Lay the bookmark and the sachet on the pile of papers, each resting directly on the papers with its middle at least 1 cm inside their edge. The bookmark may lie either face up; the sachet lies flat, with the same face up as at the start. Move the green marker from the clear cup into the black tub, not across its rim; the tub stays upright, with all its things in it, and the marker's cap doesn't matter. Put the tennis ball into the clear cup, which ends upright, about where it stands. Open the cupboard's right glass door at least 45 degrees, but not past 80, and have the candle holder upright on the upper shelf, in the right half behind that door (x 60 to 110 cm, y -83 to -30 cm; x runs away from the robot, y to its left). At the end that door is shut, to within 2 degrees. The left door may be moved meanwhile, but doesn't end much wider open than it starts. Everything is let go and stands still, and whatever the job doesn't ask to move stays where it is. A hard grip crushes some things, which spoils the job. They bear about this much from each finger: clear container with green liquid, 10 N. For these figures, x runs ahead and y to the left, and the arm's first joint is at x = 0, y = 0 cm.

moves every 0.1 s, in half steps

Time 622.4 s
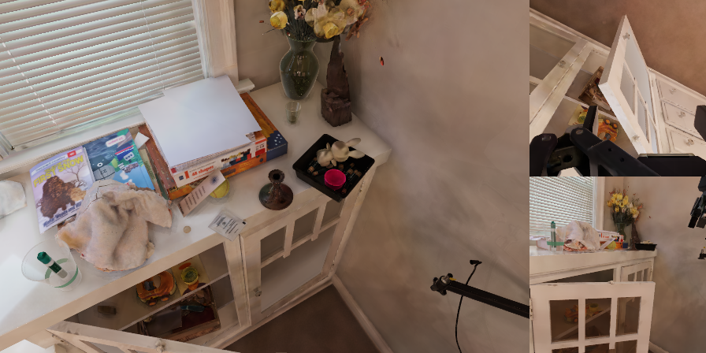C551 R502664260489598519445510417089e594592163

R502510522502504502485
R501522544504508502485
R502544591507516507487
R508562630509524507500
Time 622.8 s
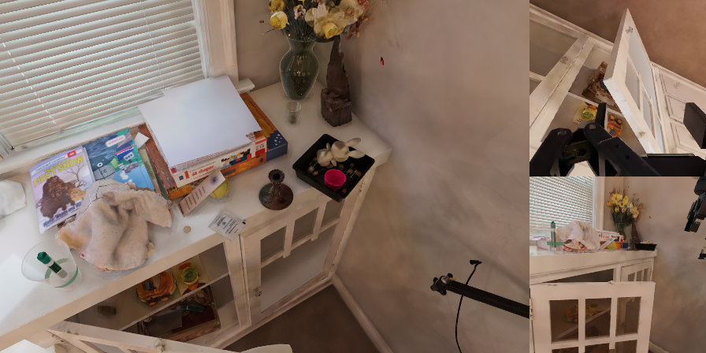C551 R501667266486597522442510419073e591590165

R511578660509530507500
R511588676509534507500
R508594686509536507500
R507594692509536507500
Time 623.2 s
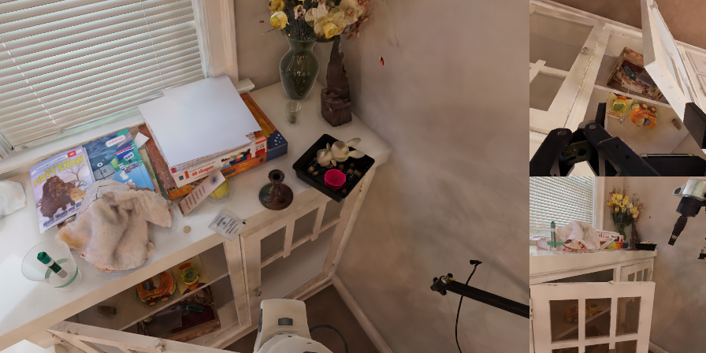C551 R503679289484594529429510430073e577580178

R505592696511534507500
R502592699511534507500
R500592699511534507500
R500592701511534507500
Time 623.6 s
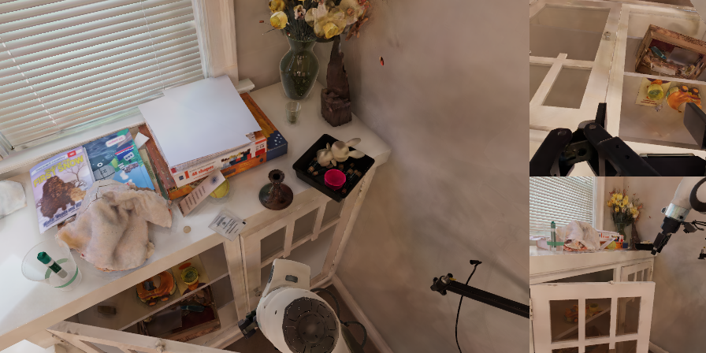C551 R504692315485592537418509444073e560576202

R499600697511530509500
R497608693513528511500
R493618672513518513500
R487624654513510513500
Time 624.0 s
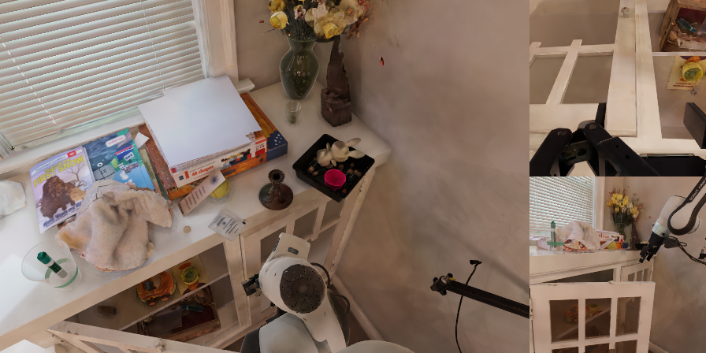C551 R505707339485588544411507456073e548583228

R482630629512498515500
R478634612512490515500
R479636602512486517500
R479636596512482519500
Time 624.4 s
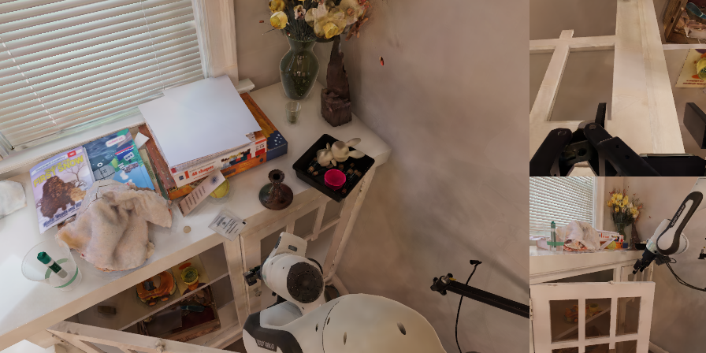C551 R503727352478585547412503453073e546597250

R474618590512484515500
R471602585511488513500
R465576579509492509500
R458556572508494505500
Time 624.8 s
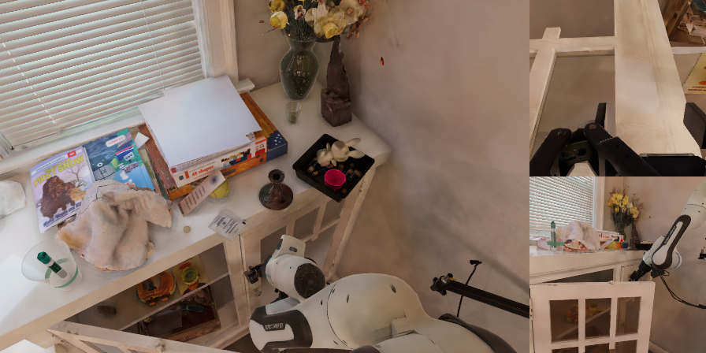C551 R500743361471583548414499449073e551613265

R461534564508494503500
R466520557508496501500
R475510546506496501500
R482506536
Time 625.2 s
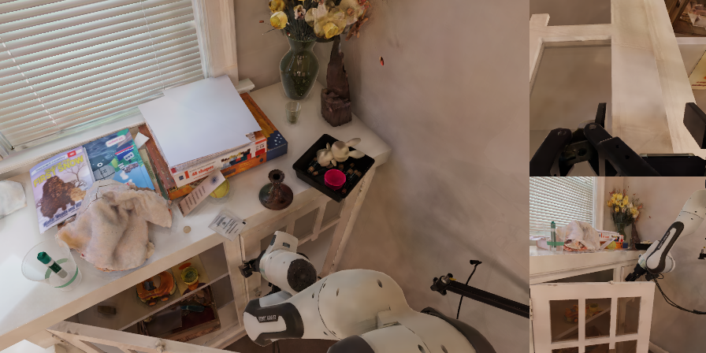C551 R496747367469581549414499448073e549620269

R487502531
R489502527
R489502525
R489504523
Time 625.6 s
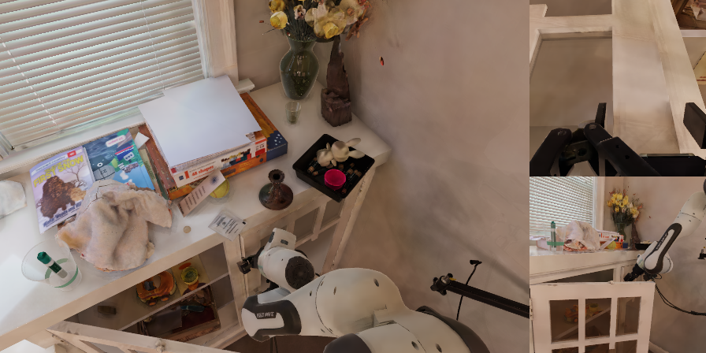C551 R494747370468580550414499448073e549622270

R492504517
R495504513
R497502510498496496493
R497502508498496496493
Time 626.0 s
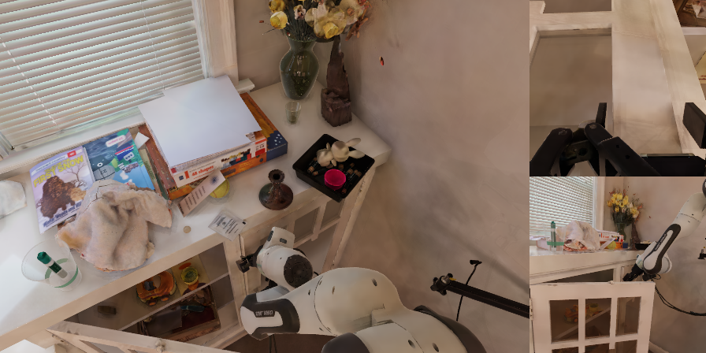C551 R494748371468580551414499448073e548623271

R499500508498496496489
R499500508
R499500506500498496492
R497498506
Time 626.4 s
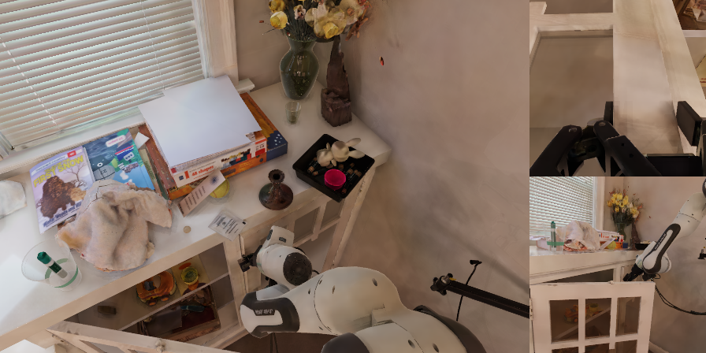C551 R494748371469581549415499447060e548623271

R497498506502498498493
R495496506
R495496506502500500460
R495496508502500500460
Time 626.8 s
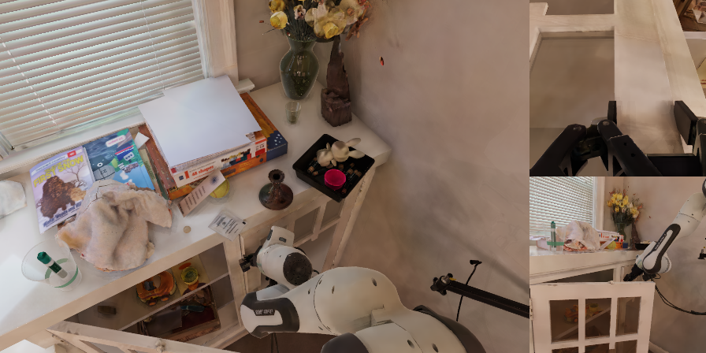C551 R494749371469581549415500447056e548623271

R495496508502500500460
R495496508502500500460
R495496508
R495496508
R495496508
R495496508
R495496508
R495496508
R495496508
R495496508
R495496508
R495496508
R495496508
R505496492502496500490
R514494479502492500490
R529494459502486500490
R543494438502480500490
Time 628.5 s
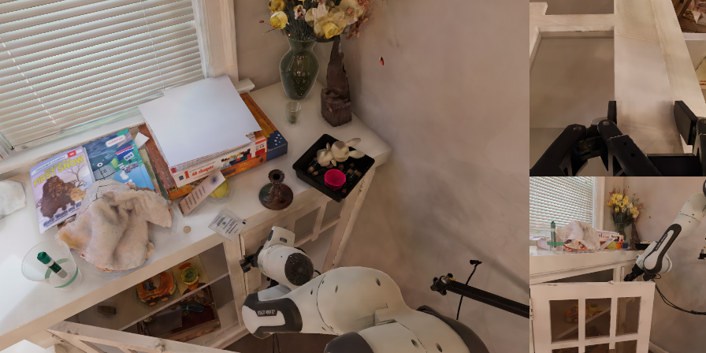C551 R494749371468581549416500446056e549623271

R557494420502476500490
R566494411500474498490
R572494407500474498490
R576494408500474498490
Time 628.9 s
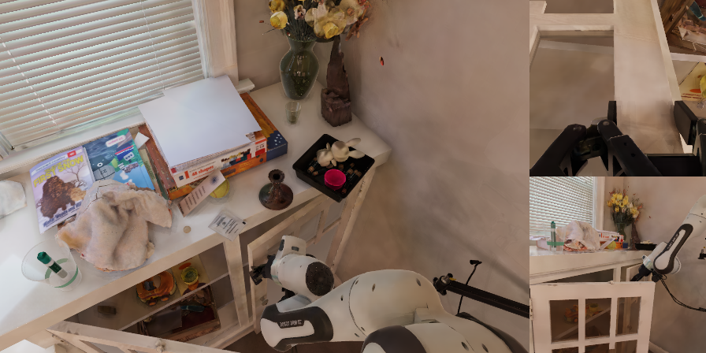C551 R501749361462581545423499437056e563620270

R578494412502474498490
R578494416502476498490
R568494427502480498490
R561494436502482498490
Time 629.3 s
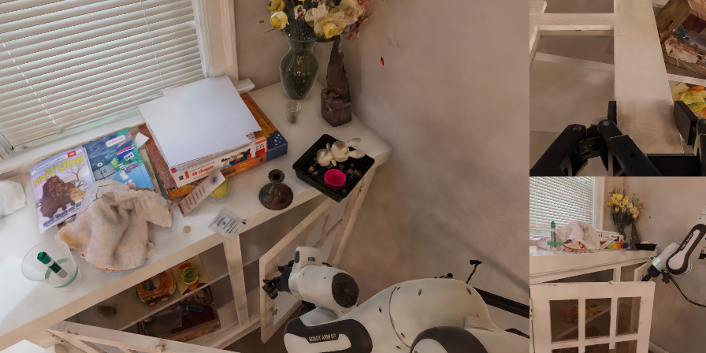C551 R510749352458581541430499429056e576619267

R543494452500488498490
R530494467500492498490
R519494476
R514494481
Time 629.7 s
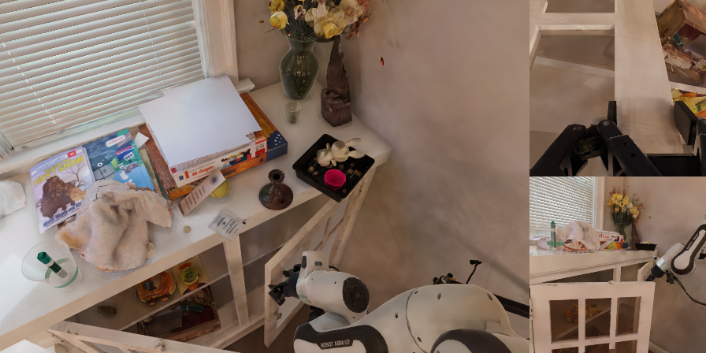C551 R513748349456581540433500426056e581619266

R514494483500498500533
R514494483500498500533
R512494483500498500533
R505494487498500500525
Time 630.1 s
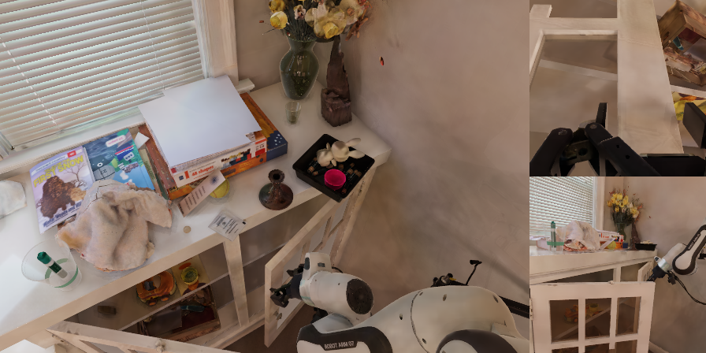C551 R515749348457581540433501426077e582619265

R497492490498500502516
R491490493500500500507
R492492497
R498494500
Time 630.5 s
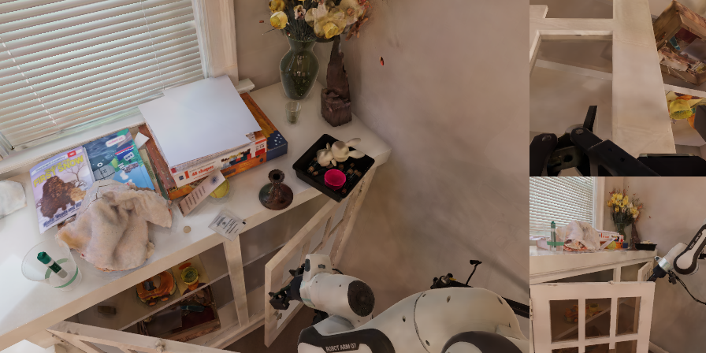C551 R515748347456581539434500425088e583618264

hold
hold
R498502502
R500504502
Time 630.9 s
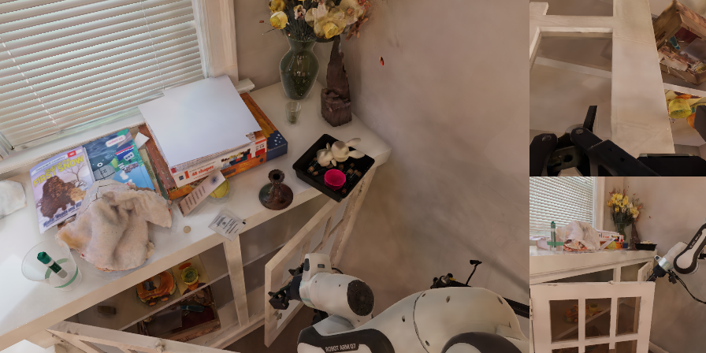C551 R514747347456581539434501425088e582617264

R502504502
R504504504
R504502504
R502500504
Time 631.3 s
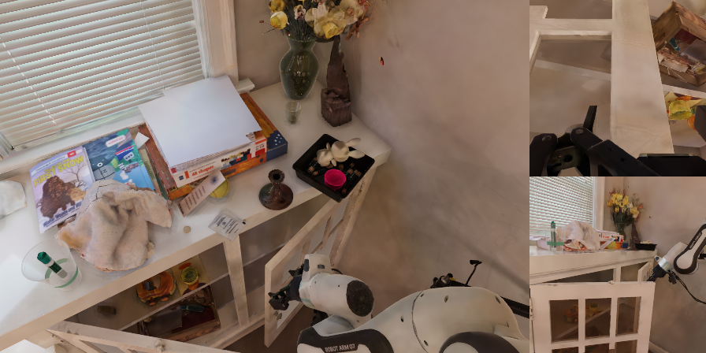C551 R515748346457581539434500425088e582617264

R501500506
R499498506
R499500506
hold
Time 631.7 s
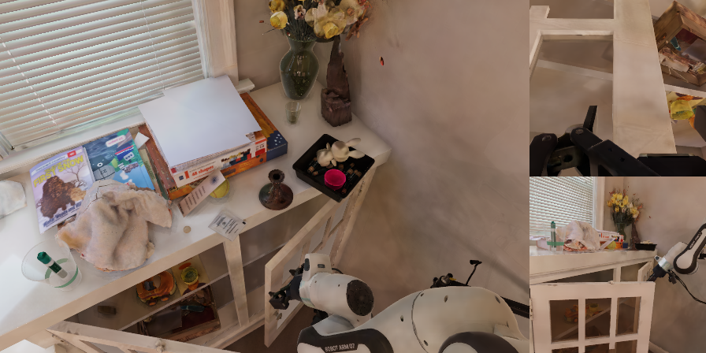C551 R515748347457581539433500426088e582617264

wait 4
R503480490498504502500
R508460481496510502500
R504448478488524501500
R499440476482536500500
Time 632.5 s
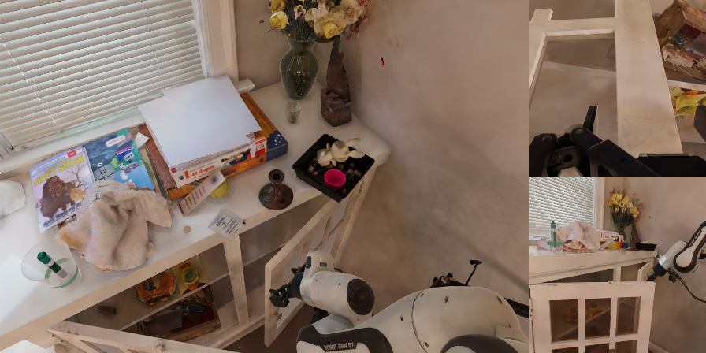C551 R516746347458581540429499429088e581615263

R491440475472546497500
R487442474466554494500
R489446473461558492500
R493446473461560492500
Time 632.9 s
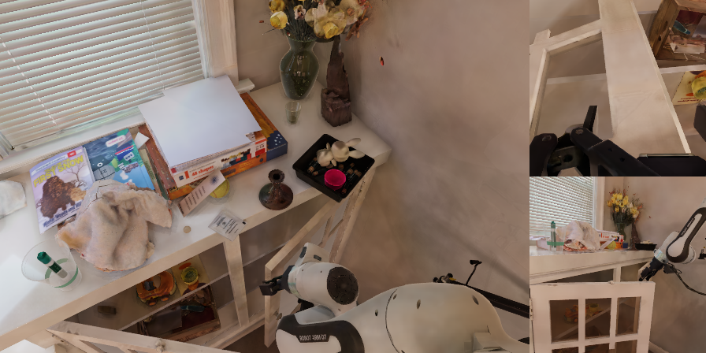C551 R512738347467586539414489451088e568604259

R495448473461560492500
R499450476459562491500
R500460480462558494500
R500468486464552494500
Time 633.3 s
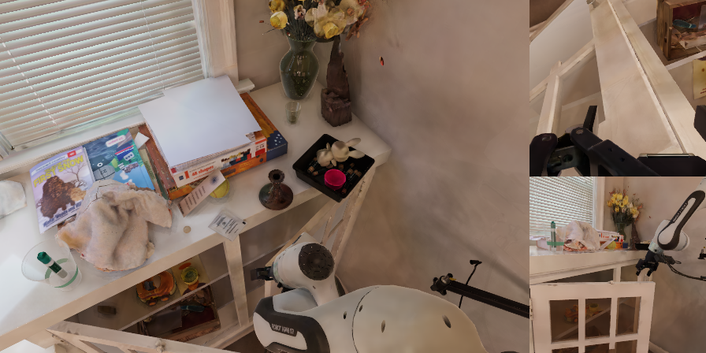C551 R509729346482594530402485486088e554594249

R499484492468546497500
R500496498468542497500
R501506506470538497500
R501508512470538495500
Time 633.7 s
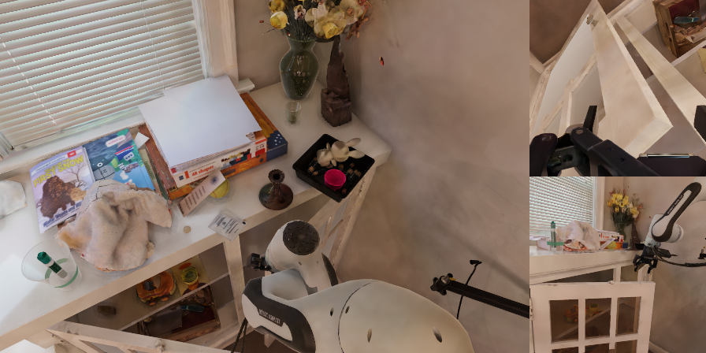C551 R508725347487597522401485507088e549592246

R523514529477524491500
R544520543483512488500
R559530535489502487500
R565536517491498487500
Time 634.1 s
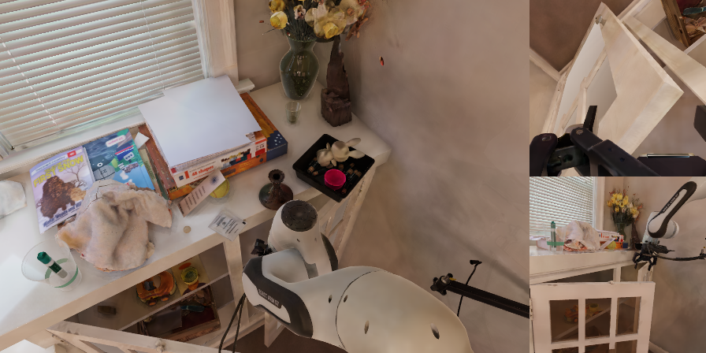C551 R513722353493598518402489519088e548594248

R564538487491494489500
R560534464493494489500
R573528436493492489500
R592524415497492488500
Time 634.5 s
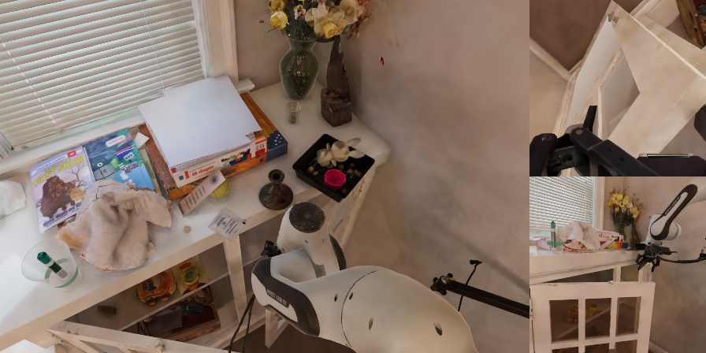C551 R519724352495598517402492520089e549594248

R614518398498492486500
R629516387498494484500
R635514388498494484500
R635510392498494484500
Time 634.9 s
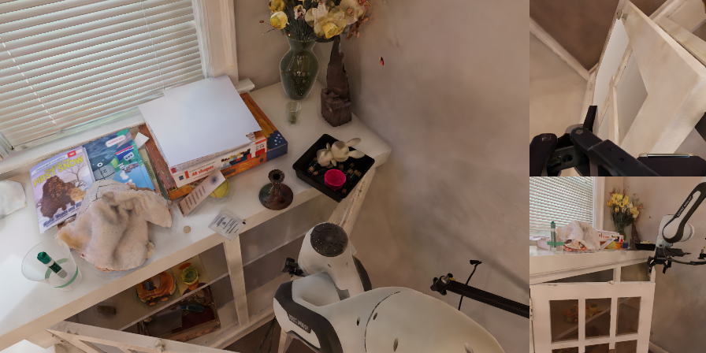C551 R534725342501598518402498521089e552589242

R632510398496494485500
R629508405496492485500
R628508413494492485500
R629508420494492485500
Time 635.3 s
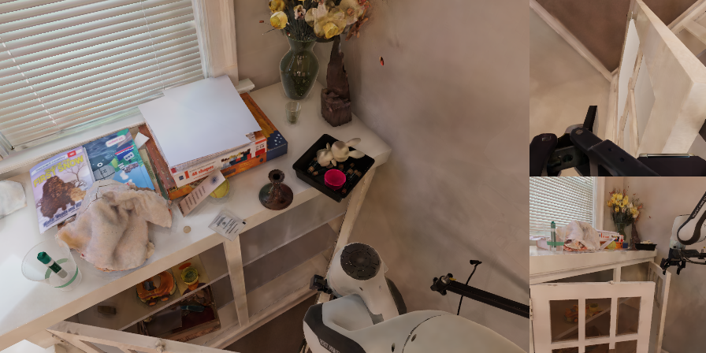C551 R555726330509598517403505522089e556584234

R631508426492492485500
R632508432492492485500
R615508440491492487500
R598510448491492489500
